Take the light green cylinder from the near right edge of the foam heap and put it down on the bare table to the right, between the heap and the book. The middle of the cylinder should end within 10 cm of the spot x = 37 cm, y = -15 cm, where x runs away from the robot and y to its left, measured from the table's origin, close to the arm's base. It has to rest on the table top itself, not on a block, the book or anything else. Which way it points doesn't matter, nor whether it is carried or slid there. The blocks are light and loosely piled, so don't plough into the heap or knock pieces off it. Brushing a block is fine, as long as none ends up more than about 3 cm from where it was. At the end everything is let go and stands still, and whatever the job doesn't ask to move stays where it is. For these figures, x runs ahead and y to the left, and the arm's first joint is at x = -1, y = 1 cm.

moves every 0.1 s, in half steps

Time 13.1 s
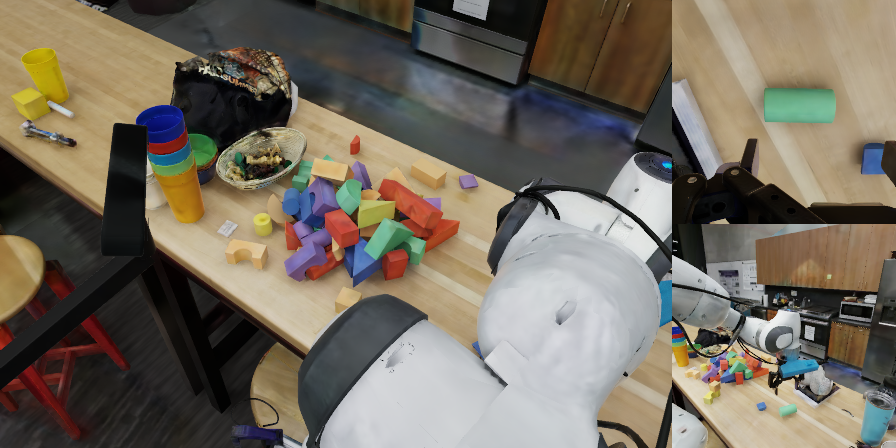C547 R593688368500600500410500457088e518583282

R510500505
R508498504
R504496502
hold
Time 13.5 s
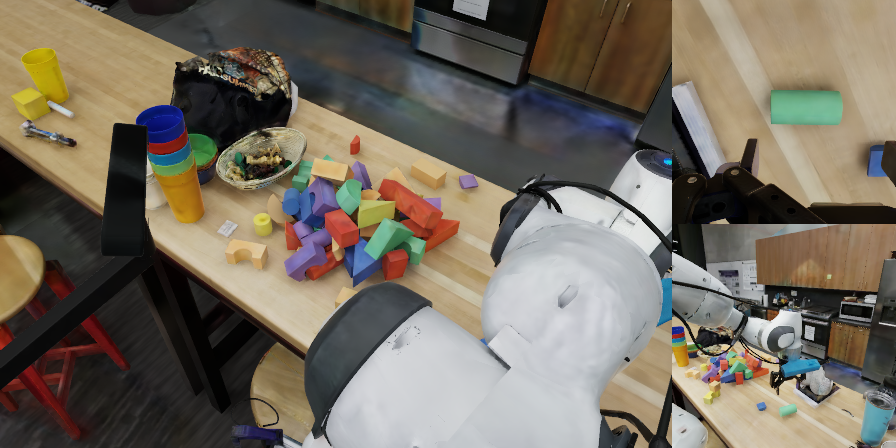C547 R594688368500600500409500458088e519583284

hold
R496498500
R496500498
R496500500
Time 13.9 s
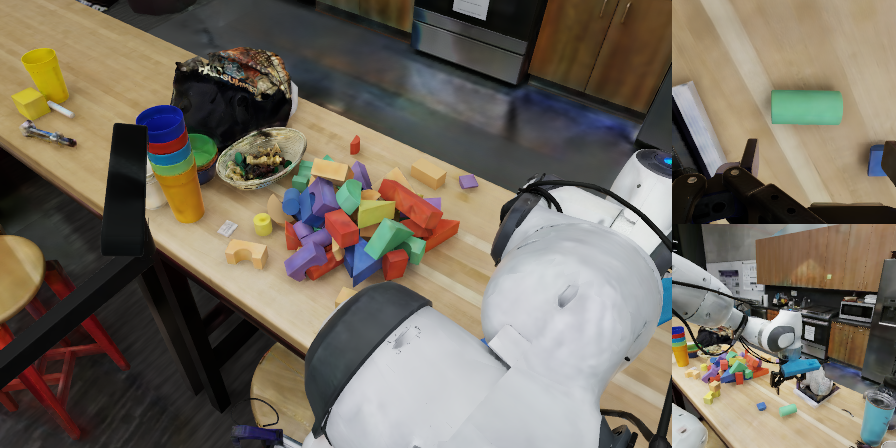C547 R594688368500600499409500458088e519583284

R496500500
hold
hold
hold
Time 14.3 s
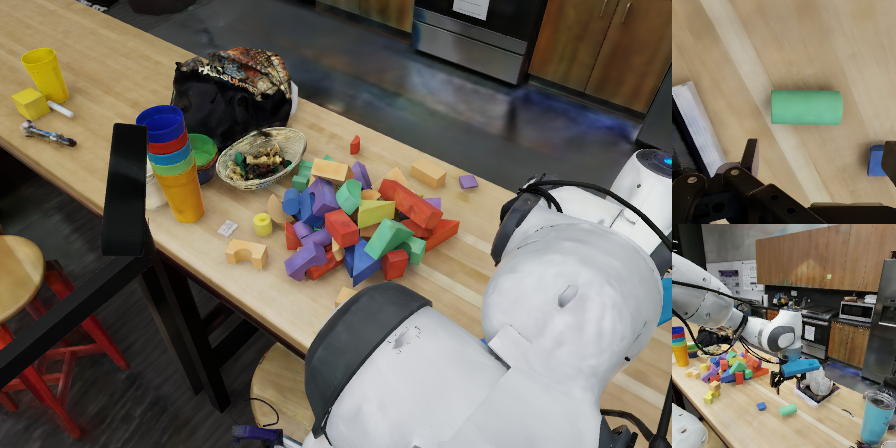C547 R594688368500600499409500458088e519583284

hold
hold
hold
hold
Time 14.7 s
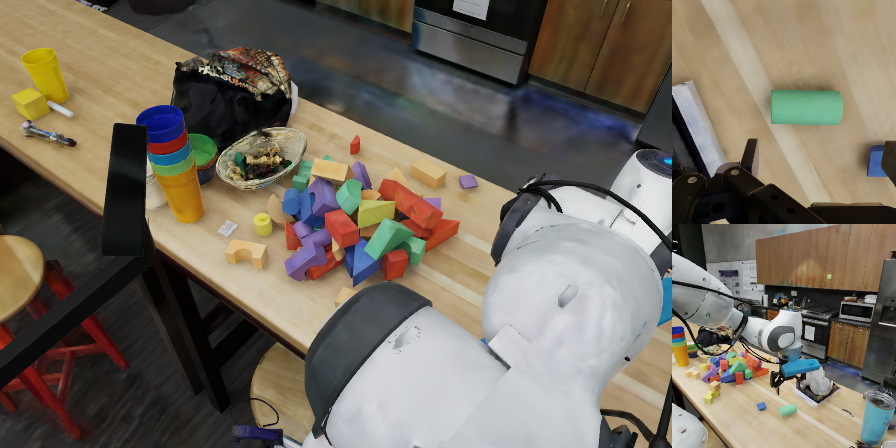C547 R594688368500600499410500457088e519583284

done
